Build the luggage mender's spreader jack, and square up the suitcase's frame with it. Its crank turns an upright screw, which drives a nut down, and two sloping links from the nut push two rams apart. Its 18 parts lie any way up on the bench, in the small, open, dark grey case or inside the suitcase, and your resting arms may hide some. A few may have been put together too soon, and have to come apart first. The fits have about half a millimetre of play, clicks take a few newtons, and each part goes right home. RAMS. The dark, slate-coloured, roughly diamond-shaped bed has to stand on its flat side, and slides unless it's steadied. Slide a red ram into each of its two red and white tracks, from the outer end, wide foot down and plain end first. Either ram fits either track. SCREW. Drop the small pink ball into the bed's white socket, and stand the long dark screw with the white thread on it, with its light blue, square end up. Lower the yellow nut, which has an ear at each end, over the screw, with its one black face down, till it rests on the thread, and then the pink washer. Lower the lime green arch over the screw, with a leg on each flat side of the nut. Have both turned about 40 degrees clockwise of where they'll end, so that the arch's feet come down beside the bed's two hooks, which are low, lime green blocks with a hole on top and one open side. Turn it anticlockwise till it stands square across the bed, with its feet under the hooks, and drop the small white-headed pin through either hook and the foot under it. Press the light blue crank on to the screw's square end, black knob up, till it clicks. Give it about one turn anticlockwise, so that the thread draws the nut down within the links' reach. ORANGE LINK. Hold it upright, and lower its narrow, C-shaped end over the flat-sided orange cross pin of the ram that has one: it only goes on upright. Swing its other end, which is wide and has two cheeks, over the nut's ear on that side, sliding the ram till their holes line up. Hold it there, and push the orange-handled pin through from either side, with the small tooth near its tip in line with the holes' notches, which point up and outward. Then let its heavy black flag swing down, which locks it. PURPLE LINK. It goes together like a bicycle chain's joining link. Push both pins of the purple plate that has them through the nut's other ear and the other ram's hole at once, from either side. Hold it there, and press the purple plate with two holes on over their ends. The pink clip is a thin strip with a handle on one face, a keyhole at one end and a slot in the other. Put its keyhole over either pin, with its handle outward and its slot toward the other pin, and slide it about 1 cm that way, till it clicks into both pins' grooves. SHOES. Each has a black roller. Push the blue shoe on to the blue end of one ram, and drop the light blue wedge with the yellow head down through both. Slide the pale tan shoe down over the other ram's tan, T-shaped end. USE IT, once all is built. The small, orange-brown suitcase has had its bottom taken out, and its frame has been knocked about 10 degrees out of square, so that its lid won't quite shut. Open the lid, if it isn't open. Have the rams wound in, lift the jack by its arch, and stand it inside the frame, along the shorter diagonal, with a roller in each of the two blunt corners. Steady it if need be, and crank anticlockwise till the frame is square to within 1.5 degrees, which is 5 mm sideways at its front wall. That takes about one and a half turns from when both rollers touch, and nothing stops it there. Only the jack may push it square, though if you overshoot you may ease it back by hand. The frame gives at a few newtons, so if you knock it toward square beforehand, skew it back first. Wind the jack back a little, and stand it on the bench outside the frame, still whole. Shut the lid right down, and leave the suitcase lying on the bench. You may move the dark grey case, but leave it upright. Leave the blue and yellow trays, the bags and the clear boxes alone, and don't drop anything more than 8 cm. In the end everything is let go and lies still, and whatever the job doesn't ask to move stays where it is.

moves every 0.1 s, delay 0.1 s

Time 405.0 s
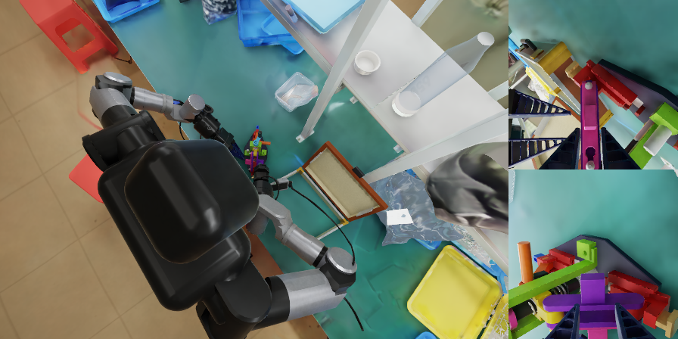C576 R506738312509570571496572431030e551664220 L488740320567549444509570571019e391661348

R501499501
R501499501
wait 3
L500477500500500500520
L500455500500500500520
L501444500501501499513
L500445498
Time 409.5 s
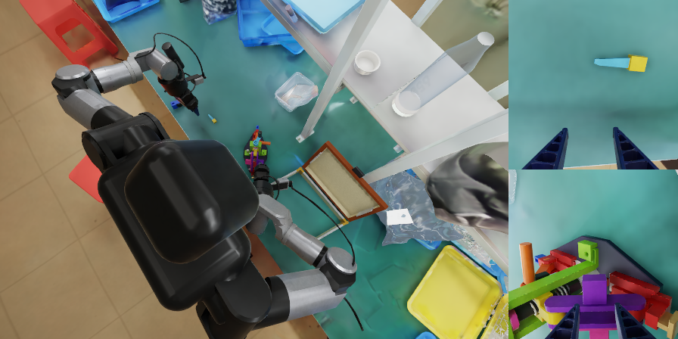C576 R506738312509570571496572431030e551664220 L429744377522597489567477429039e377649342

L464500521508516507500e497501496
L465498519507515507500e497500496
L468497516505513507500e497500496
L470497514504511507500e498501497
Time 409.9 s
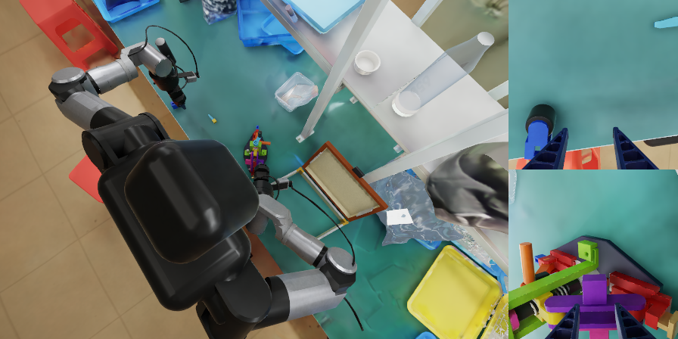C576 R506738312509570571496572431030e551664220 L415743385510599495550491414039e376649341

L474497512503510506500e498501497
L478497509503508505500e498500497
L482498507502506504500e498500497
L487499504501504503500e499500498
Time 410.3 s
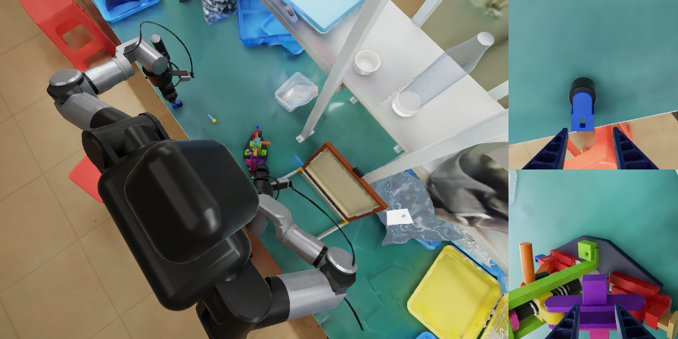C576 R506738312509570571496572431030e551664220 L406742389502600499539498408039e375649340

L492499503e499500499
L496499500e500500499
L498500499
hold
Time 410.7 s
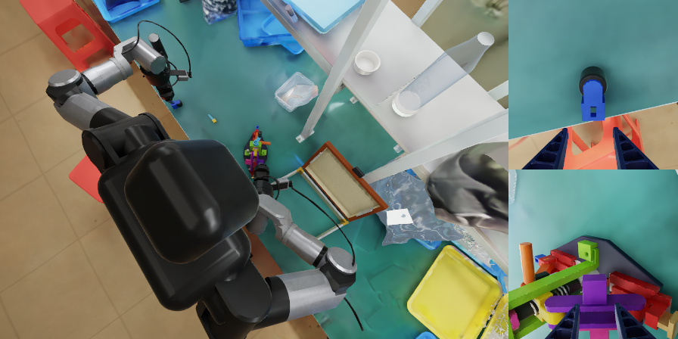C576 R506738312509570571496572431030e551664220 L404742390501600500538499408039e375649339

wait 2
L500511499
L501519499500501501500
L501517498
L502513500
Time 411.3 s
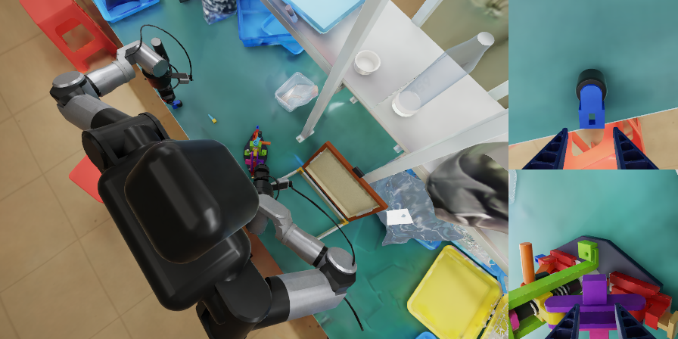C576 R506738312509570571496572431030e551664220 L404747389500600499537500407039e376651339

L501512500
L501511499
L500509500
L500508500
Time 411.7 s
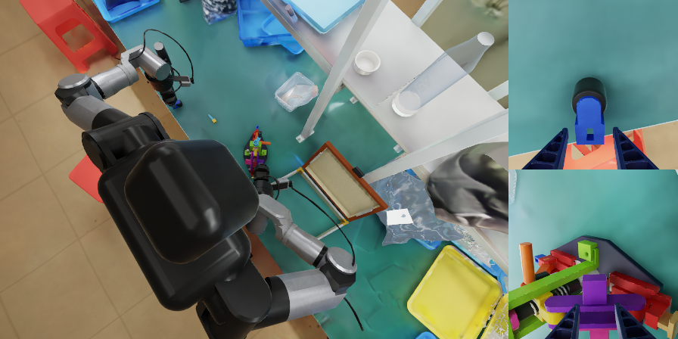C576 R506738312509570571496572431030e551664220 L404751389500600499537500407039e377654339

L501506500
L501506500
L501505501
L500506500
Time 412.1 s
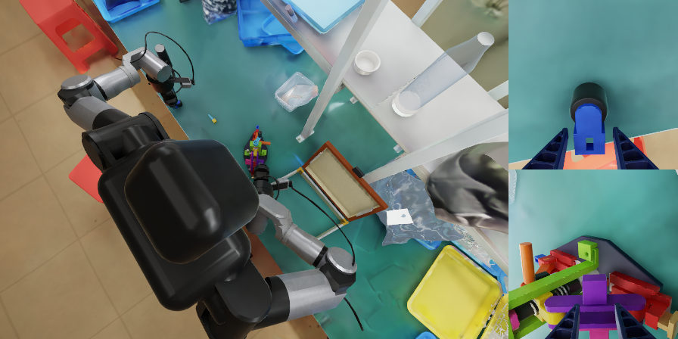C576 R506738312509570571496572431030e551664220 L404753389500600499537500407039e378655340

L501505500
L501503500500500500461
L501501501500500500462
L500500501500500500475
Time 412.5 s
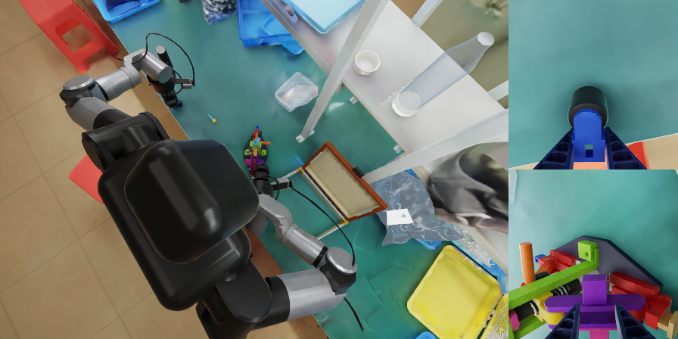C576 R506738312509570571496572431030e551664220 L405755389500600499537500407023e378656340

L500500500500500500478
L500500500500500500478
L500500500500500500478
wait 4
L500481500
L500462500
L500452502
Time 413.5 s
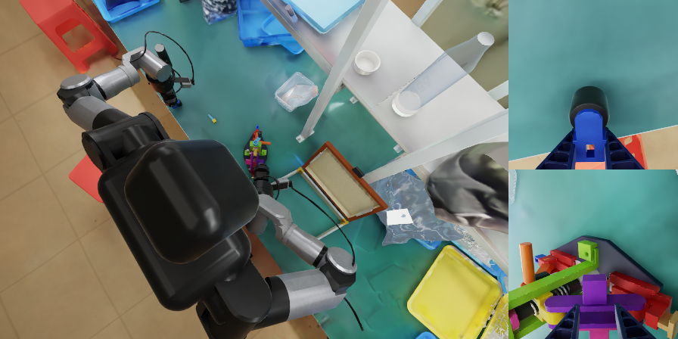C576 R506738312509570571496572431030e551664220 L405747389500600499538499407023e376652340

L500453501
L500453501
L499452501
L499471501
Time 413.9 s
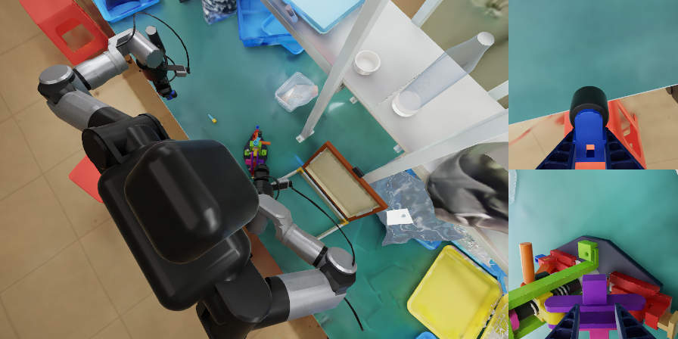C576 R506738312509570571496572431030e551664220 L405728389500600499537499407023e373643339

L499491502
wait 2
L501500499e500501500
L504503498499498499490e501503501
L510507497498495498490e503506503
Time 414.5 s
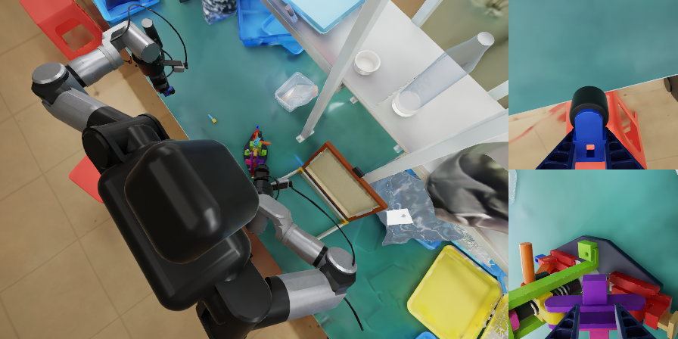C576 R506738312509570571496572431030e551664220 L405726389500600499538499408023e372641339

L515510496498493498490e505509505
L520513495498492498490e507512505
L525515493497490497490e509514507
L530517492497488497490e511515508
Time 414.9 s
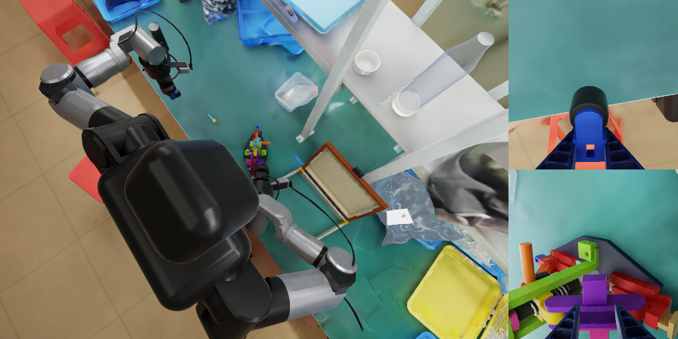C576 R506738312509570571496572431030e551664220 L413731387503600496550495413023e375645341

L534518491496487497490e514516509
L538518489496487497490e516518511
L541518488496487498490e519518512
L544517487495487499490e522518513
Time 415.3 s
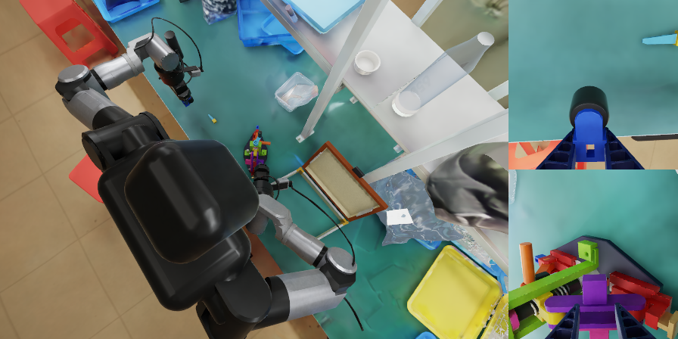C576 R506738312509570571496572431030e551664220 L427739382508599491566488426023e381652345

L547516487495486499490e525517514
L548514487496486500490e526515514
L548512486496487501490e528514514
L549510486497487501490e530512514
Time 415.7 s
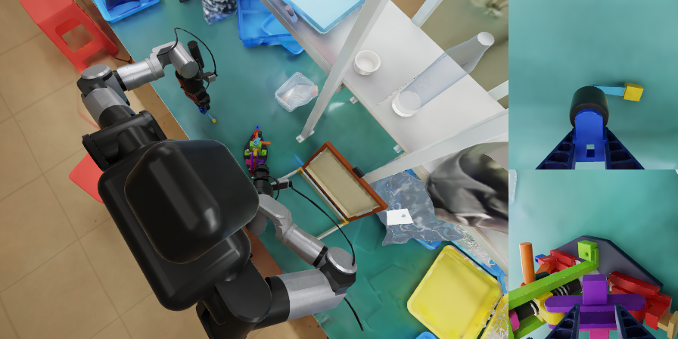C576 R506738312509570571496572431030e551664220 L446745376510599486580484443023e392658351

L547508486498487502490e531510514
L546506487498488503490e532507513
L544504488499489503490e534505513
L542502490501489503490e533503512
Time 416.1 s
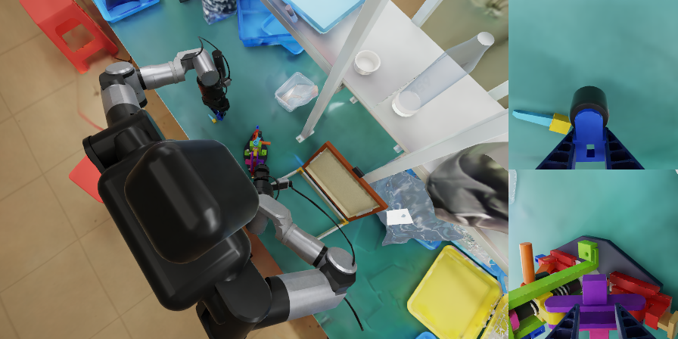C576 R506738312509570571496572431030e551664220 L465748370508599485591486460023e404661356

L539500491501490503490e532501511
L537498492502490504490e532499510
L533498494503490504490e531497509
L529497496504492503490e528495508
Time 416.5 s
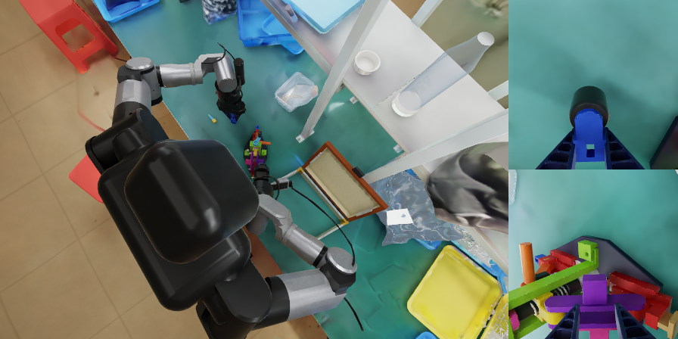C576 R506738312509570571496572431030e551664220 L479748367505599489597493476023e417661360

L526496499504492503490e525494507
L524495499504493502490e524494505
L520495500504494502490e520494504
L516496501504494502490e517494503
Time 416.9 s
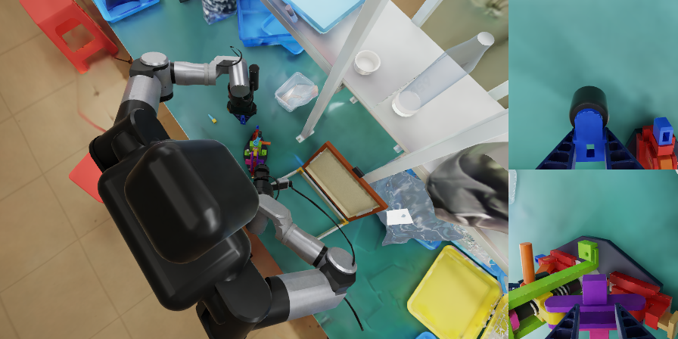C576 R506738312509570571496572431030e551664220 L488746366502600495599497487023e426659362

L513496502504495501490e514495503
L509497502503497501490e509496502
L506498501e506498501
L503499500e502499500
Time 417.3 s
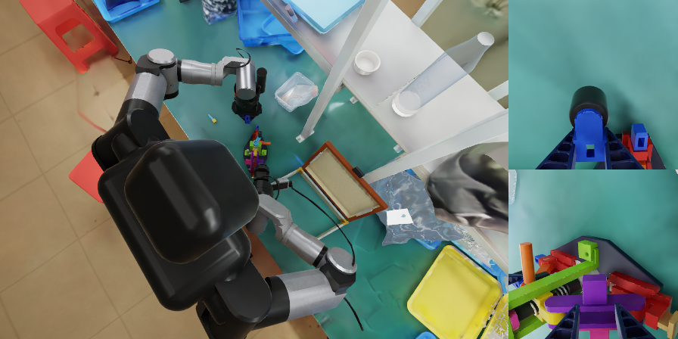C576 R506738312509570571496572431030e551664220 L492745367501600499600499492023e430658363

hold
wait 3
L505502500501500500508
L509505499
L511506498
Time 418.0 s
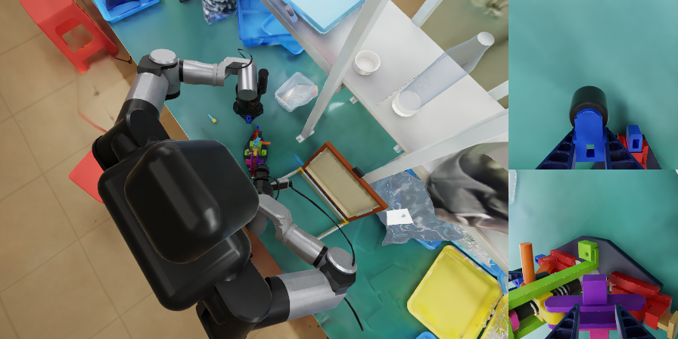C576 R506738312509569571496572431030e551664220 L494746366501600500600499492023e433658363

L511507499
L511507500
L511506500
L511506500
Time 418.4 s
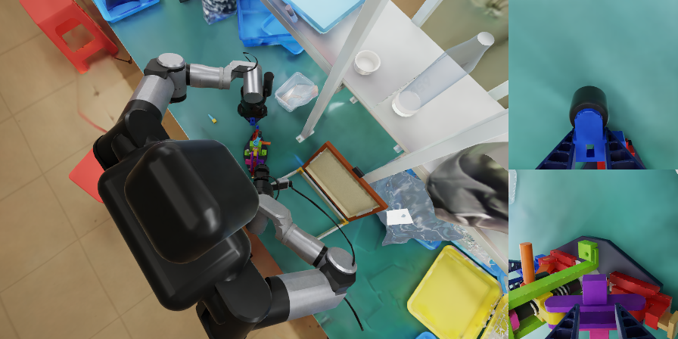C576 R506738312509569571496572431030e551664220 L498749366500600500600500492023e437660361

L512507499
L511507499501500499500
L511506500
L506504498
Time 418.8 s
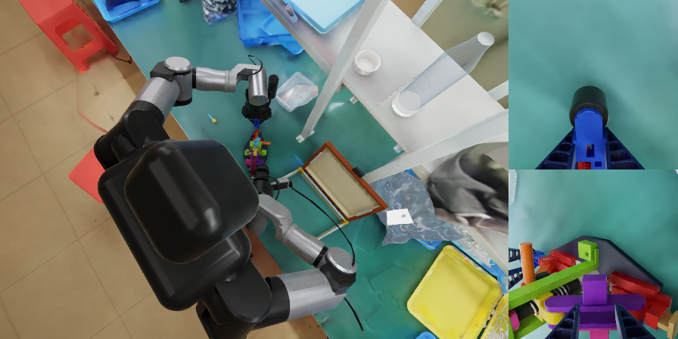C576 R506738312509569571496572431030e551664220 L503751365501600500600499492023e441662360

L502501496
L500500495
L499500494
L499501494
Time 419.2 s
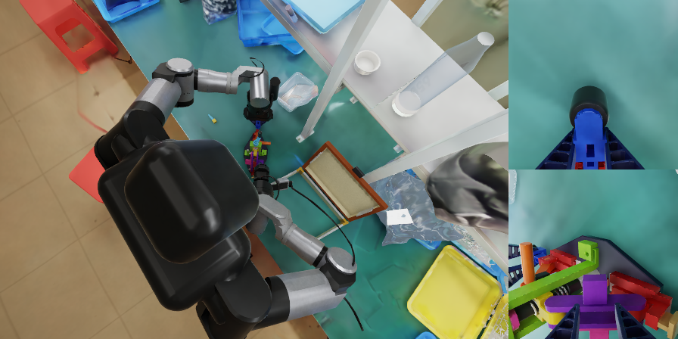C576 R506738312509569571496572431030e551664220 L504751363502600501600499492023e442662359

L499501494
L499501494
L498501493
L498501493
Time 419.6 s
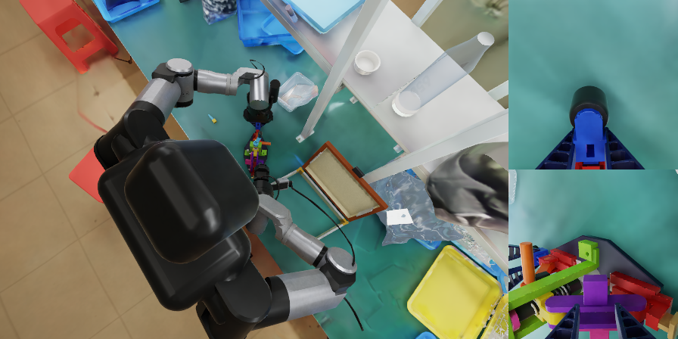C576 R506738312509569571496572431030e551664220 L504751361502600501600498492023e441663359

L498501494
L499501496
L499501496
L498501495
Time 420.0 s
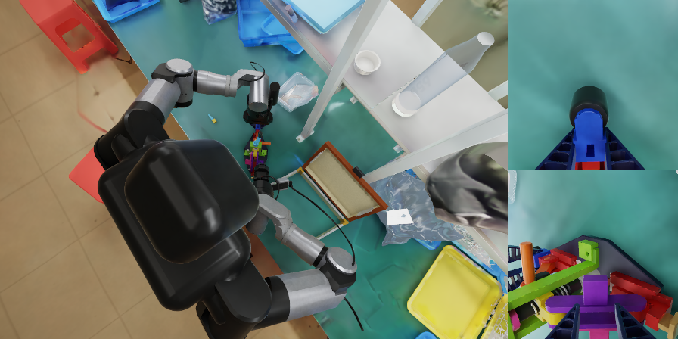C576 R506738312509569571496572431030e551664220 L503751360502600501600498492023e441663359

L498501495
L499501497
hold
hold
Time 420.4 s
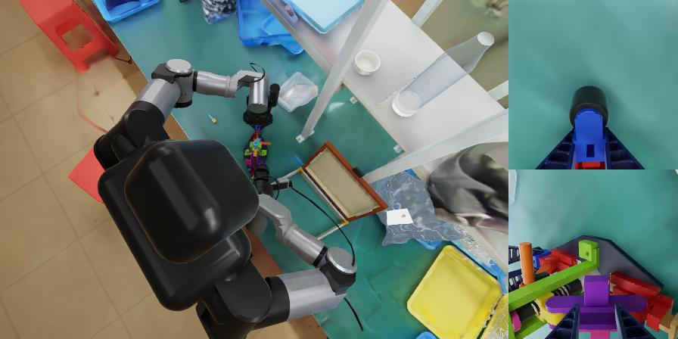C576 R506738312509569571496572431030e551664220 L503751359502600501600498492023e441663359

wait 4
L499501500
L499500500
L500500500
hold
L500500500500500501514
L500499501500500500509
L502498502
L503498502
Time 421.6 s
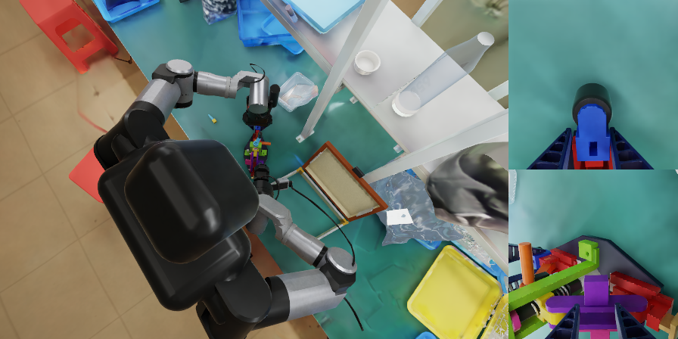C576 R506738312509569571496572431030e551664220 L503752358501600500600499492033e441663359

hold
hold
L501489501
L501480501
L501471501
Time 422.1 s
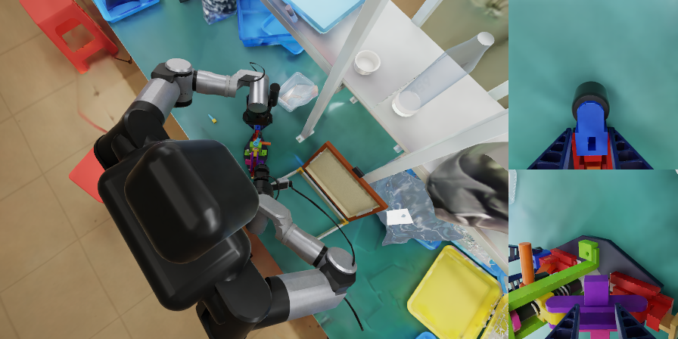C576 R506738312509569571496572431030e551664220 L503748359501600501600499492033e440661360

L500468500
L501460500
L501455500
L502471501
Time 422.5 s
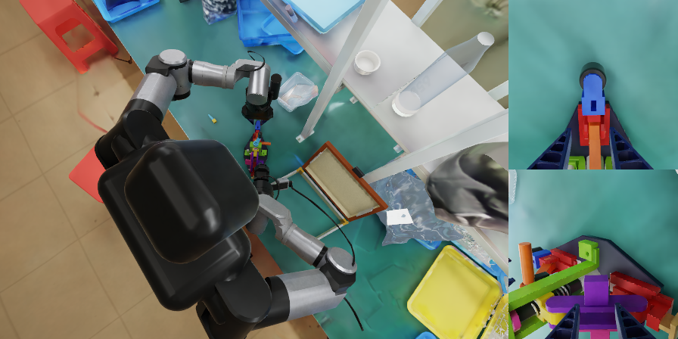C576 R506738312509569571496572431030e551664220 L503732359501600500600499492033e439656363

L502491501
hold
hold
L497501500501499501500e501500500
L493504501502497503500e500500500
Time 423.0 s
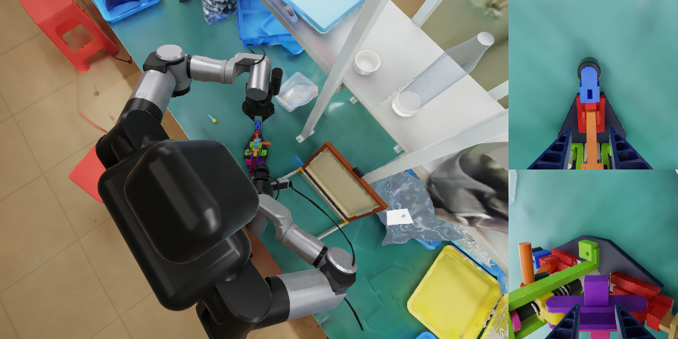C576 R506738312509569571496572431030e551664220 L503730359501600501600499493033e439654364

L487508502504495504500e499500500
L481512503506492506500e498499501
L475515504507490507500e497499501
L471516506509488508500e496499501
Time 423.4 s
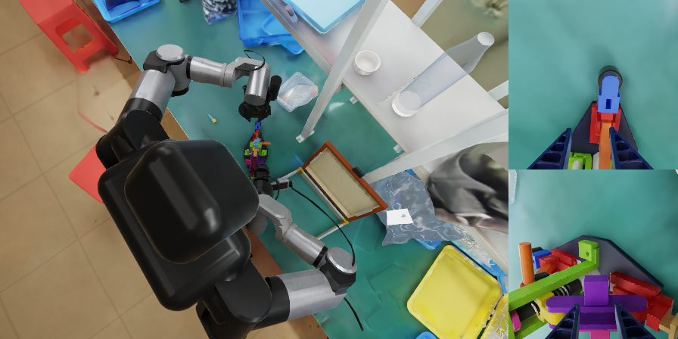C576 R506738312509569571496572431030e551664220 L496735360493599508600506505033e438654364

L467516507511487507500e495499501
L464516506512486507500e494499501
L462515506513486507500e494499501
L461514506513486506500e494499501
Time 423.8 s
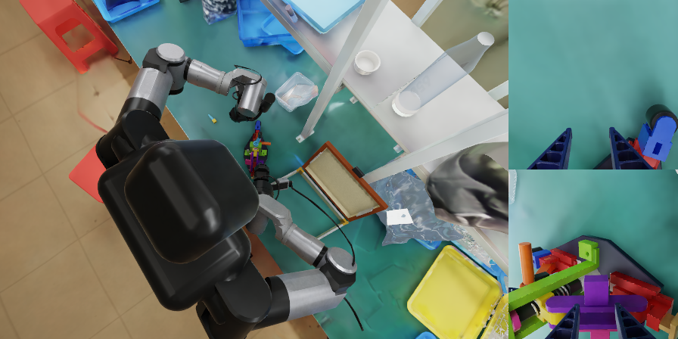C576 R506738312509569571496572431030e551664220 L483741364481595523595513528033e436653365

L461513507513486504500e493499501
L461511507513487503500e493498501
L461509505513488503500e493499501
L464507504512489502500e494499501
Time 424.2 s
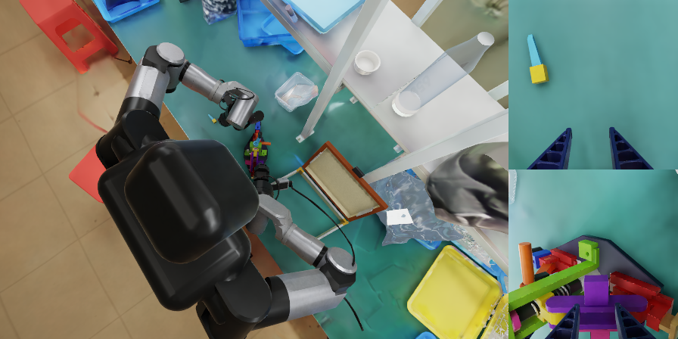C576 R506738312509569571496572431030e551664220 L468745367471589536587508549033e434653365

L468506503510491501500e495499501
L472504502509492501500e495499501
L477503501507493500500e496500500
L483502501505496500500e497499500
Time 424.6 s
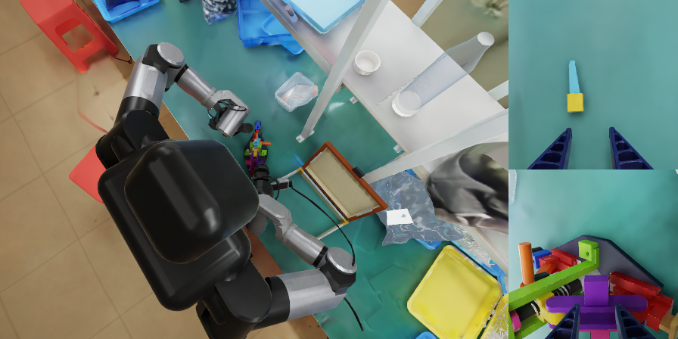C576 R506738312509569571496572431030e551664220 L457747368466583544579501561033e432652365

L489502501503498500500e498500500
L496501500e499500500
hold
hold
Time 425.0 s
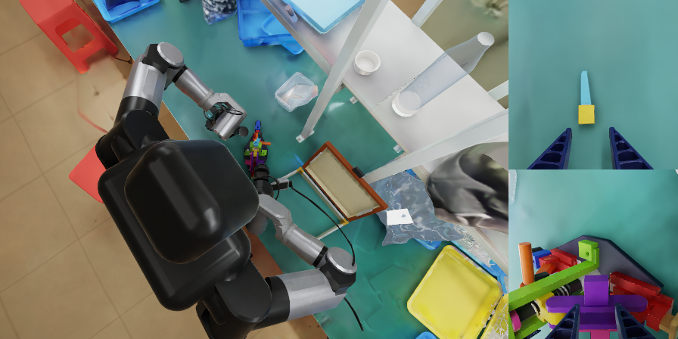C576 R506738312509569571496572431030e551664220 L455747368465582545578499562033e431652365

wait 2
L496507501
L494513502
L493514502500499501500
L495511502
